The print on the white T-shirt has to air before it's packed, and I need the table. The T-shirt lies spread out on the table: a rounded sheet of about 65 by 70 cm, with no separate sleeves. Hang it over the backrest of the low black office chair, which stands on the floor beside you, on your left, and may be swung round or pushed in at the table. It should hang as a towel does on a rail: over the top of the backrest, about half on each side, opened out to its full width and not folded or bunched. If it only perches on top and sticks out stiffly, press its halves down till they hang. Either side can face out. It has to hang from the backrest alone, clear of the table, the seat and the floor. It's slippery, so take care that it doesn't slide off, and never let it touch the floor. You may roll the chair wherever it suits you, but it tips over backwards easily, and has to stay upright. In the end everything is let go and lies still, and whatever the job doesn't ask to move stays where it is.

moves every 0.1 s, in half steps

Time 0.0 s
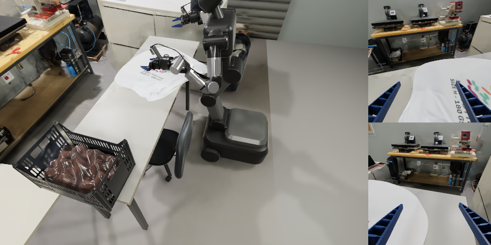C549 R473696720403525502501497600101e574723686 L431697566416524549551502586101e542713519

L501520477491510496500
L500542455480520492500
L496534456484512493500
L499534461486512491500
L502544454479520490500
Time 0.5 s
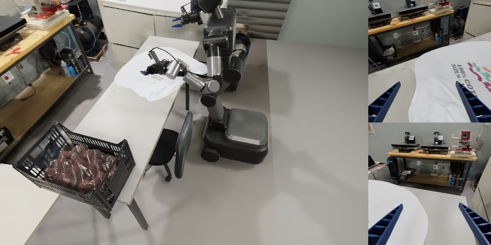C549 R473696720403525502501497600101e574723686 L432705558426536557564511576101e540707511

L499532459486512493500
L499530459486512493500
L499542453479520490500
L497528462486512493500
L502528465486514493500
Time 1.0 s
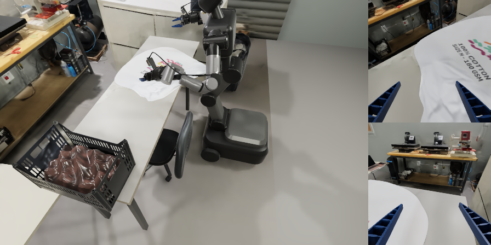C549 R473696720403525502501497600101e574723686 L432714547437550560574517564101e536699506

L508542455479522490500
L502528467486512493500
L511524469486512493500
L523536458479522490500e489450472
L531538450477524489500e492438467
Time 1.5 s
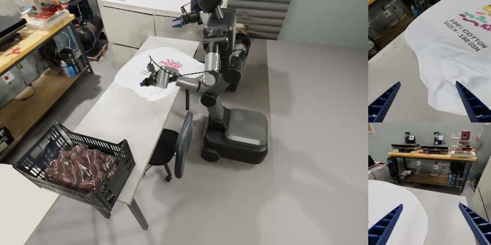C549 R473696720403525502501497600101e574723686 L435722537452564560586522546101e532690501

L542540449474522487500
L528524471484512492500
L533518476486512493500
L552522467482518492500e517448476
L541516472486514493500e517442476
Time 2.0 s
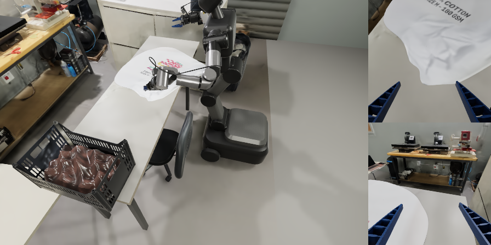C549 R473696720403525502501497600101e574723686 L445728528465576555593522529101e533680496

L550518476484512492500
L562516475482516492500
L562512475484516492500
L560510476484514493500e531448484
L566510474482516494500e536440486
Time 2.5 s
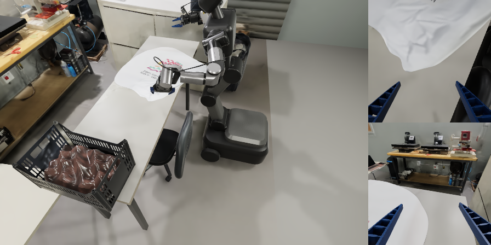C549 R473696720403525502501497600101e574723686 L460731522477586546597519513101e540670493

L572512473481516490500
L568512476484516492500
L568510476482518494500
L568512476482516492500e534456496
L564520475484514493500e530450497
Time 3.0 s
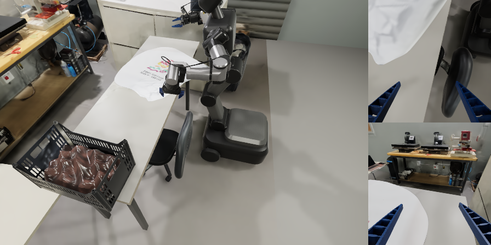C549 R473696720403525502501497600101e574723686 L477734516489593535599514495101e548662491

L565528472484514492500
L565532470484514492500
L538518485491510496500
L531528484493508496500e508472500
L538544477491510496500e506470501
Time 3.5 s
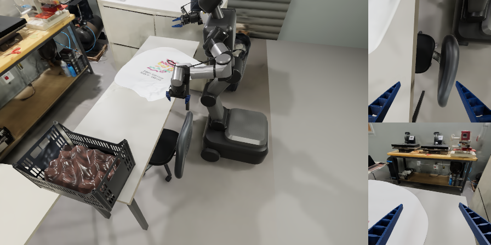C549 R473696720403525502501497600101e574723686 L488742510496597525598508483101e553657491

L553554473490510492500
L533532484493506496500
L523536486495504497500
L524552480495506497500
L529558477495504495500
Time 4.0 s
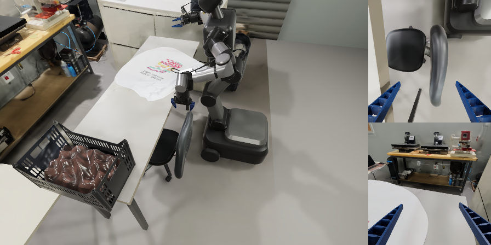C549 R473696720403525502501497600101e574723686 L497754505501598519597503477101e555657492

L517538484
L514532489496504499500
L511532487496504499500
L514530489498504499500
L510524489
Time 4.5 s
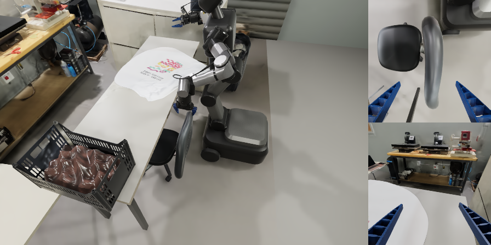C549 R473696720403525502501497600101e574723686 L500762502503599516596502474101e554659491

L508518492498502499500
L507516494
L505512495
L505512495
L505512495498500499500
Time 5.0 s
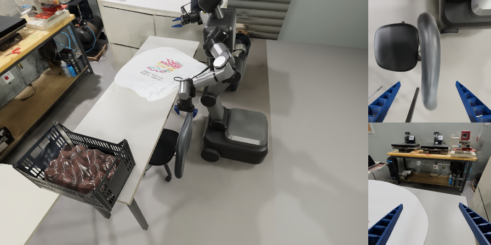C549 R473696720403525502501497600101e574723686 L502765501504599515596501473101e554660491

L505512495
L503510495
L501506496
hold
hold
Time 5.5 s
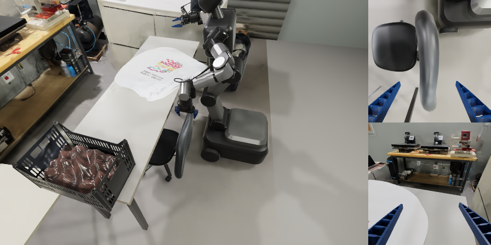C549 R473696720403525502501497600101e574723686 L502767500504599514596500473101e553661492

hold
L499530502498502500500
L497560505
L499558506
L499552504
L499550504
